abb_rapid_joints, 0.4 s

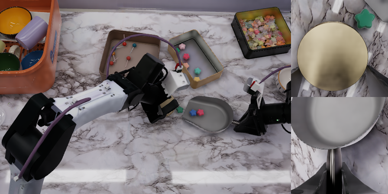R joints -17 113 67 -56 -55 -79, 311 -275 34, 12 82 -56, 86 -37 -36, 15. L joints -39 122 85 -17 17 21, 374 -35 27, 25 -57 -78, -91 -41 0, 82. Camera -5 -1 849, 44 1 -90, 4 -100 1
T_ROB_R: MoveAbsJ [-17.1,113.0,67.0,-55.7,-55.1,-79.4], vmax, fine, tool0;
T_ROB_R: g_MoveTo 14.9;
T_ROB_L: MoveAbsJ [-39.0,121.8,84.7,-16.6,17.1,21.0], vmax, fine, tool0;
T_ROB_L: g_MoveTo 81.7;

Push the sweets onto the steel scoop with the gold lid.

T_ROB_R: MoveAbsJ [-13.1,113.0,66.7,-55.3,-55.7,-79.7], vmax, fine, tool0;
T_ROB_R: g_MoveTo 12.0;
T_ROB_L: MoveAbsJ [-41.3,121.4,84.0,-16.3,17.0,20.9], vmax, fine, tool0;
T_ROB_L: g_MoveTo 41.9;
